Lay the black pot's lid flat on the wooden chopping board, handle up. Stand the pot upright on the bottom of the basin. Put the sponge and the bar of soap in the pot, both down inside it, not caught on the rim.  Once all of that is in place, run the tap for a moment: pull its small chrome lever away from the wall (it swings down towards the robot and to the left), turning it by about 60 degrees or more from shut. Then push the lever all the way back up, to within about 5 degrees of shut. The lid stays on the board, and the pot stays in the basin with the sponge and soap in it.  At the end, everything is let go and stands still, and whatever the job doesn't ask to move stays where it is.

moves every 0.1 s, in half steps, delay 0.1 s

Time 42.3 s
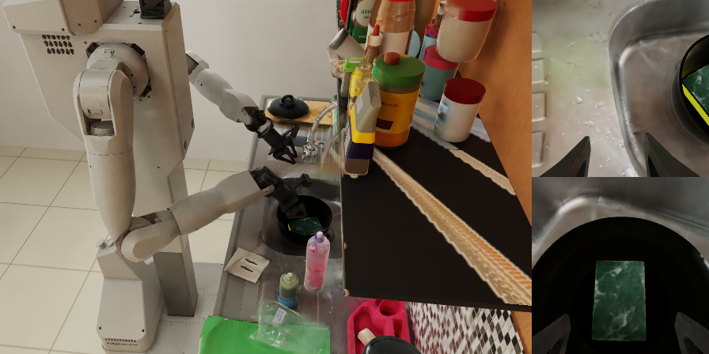C541 R530772525565574517525500403081e401742463 L527766584570569479472499404040e414717673 E500552

R460438381494496498500
R454448381494496502500e468440364
R458450381494498500500e470424356
R453444375494496500500e467408348
R455432353494496498500e458386337
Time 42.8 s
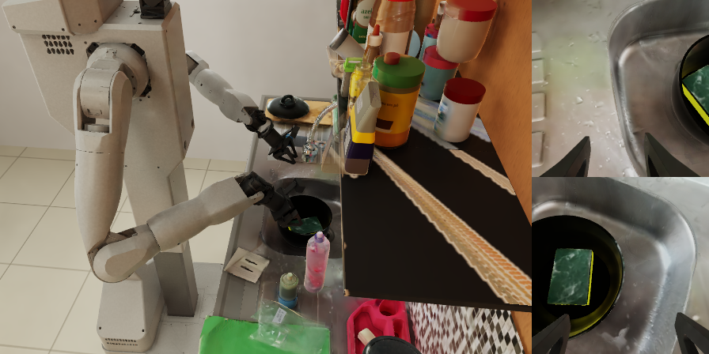C541 R522760501565574516527497404081e393731438 L527766584570569479472499404040e414717673 E500552

R451424341492494497500e454362327
R446422333492494499500e449334319
R449420325492492499500e451304315
R454416311492492499500e455272313
R471420296492492499500e465254320
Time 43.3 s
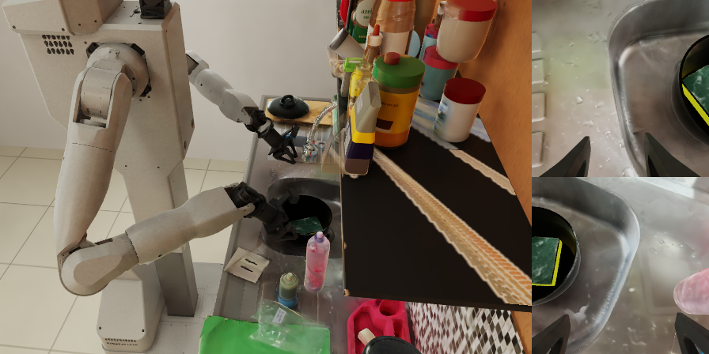C541 R517751477567573514527494404081e387713416 L527766584570569479472499404040e414717673 E500552

R485422285490490499500e476238331
R508434277488488503500e499248350
R532444273486488507500e525262368
R560460275485488509500e552296392
R586474275483490511500e572340417
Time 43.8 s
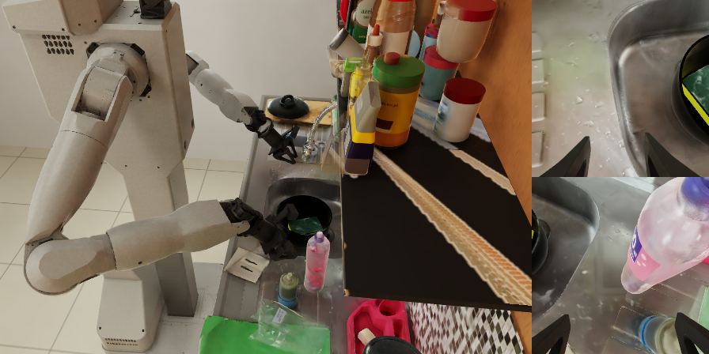C541 R516746456565574514530492405081e384693401 L527766584570569479472499404040e414717673 E500552

R609486288485490511500e587400448
R628490300485494509500e595458477
R638500322486496507500e600504499
R637522336489498511500e609532514
R647530337489498513500e624544525
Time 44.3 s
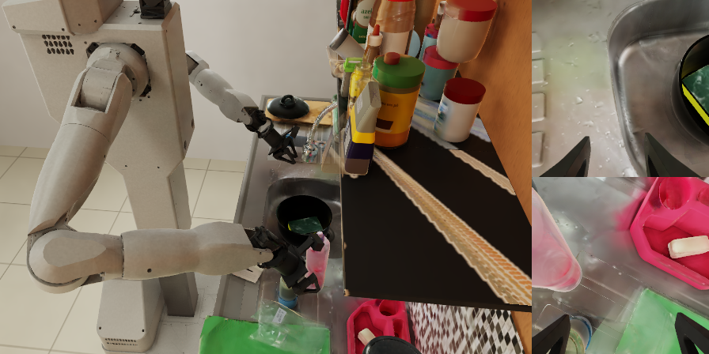C541 R530747429560579511535486407081e395682394 L527766584570569479472499404040e414717673 E500552

R657538334489498513500e641552534
R667550336487498513500e658560545
R675560343487498515500e674564554
R671574361489498513500e677566564
R666586382491498513500e680568571
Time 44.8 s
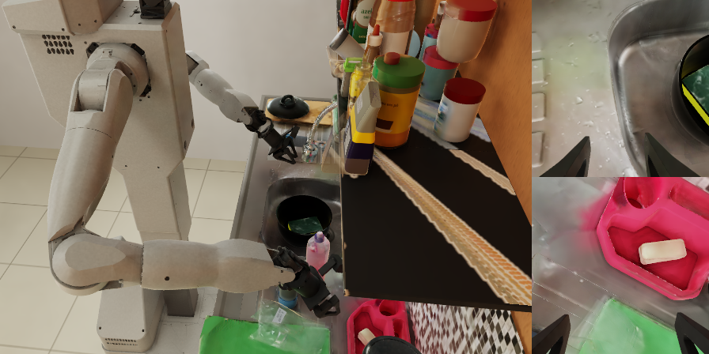C541 R542754414558581509536484408081e406687397 L527766584570569479472499404040e414717673 E500552

R656588405493498511500e672566572
R645586425493498509500e662560573
R629576447495496508500e645550568
R610564466496496506500e627540561
R589546480e602530551
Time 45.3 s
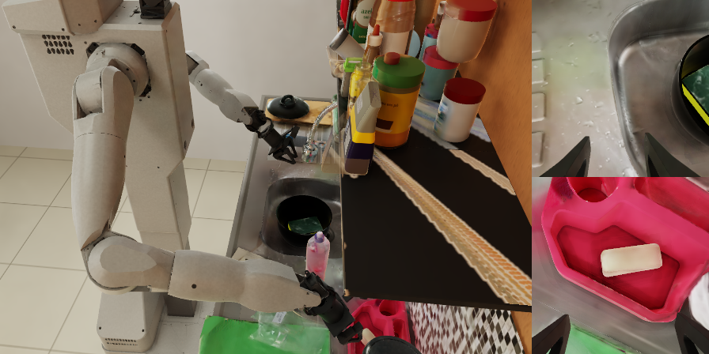C541 R555766403554584506537484408081e420695403 L527766584570569479472499404040e414717673 E500552

R568530491e575518539
R544508501e544508523
R518494505
R506492504
hold
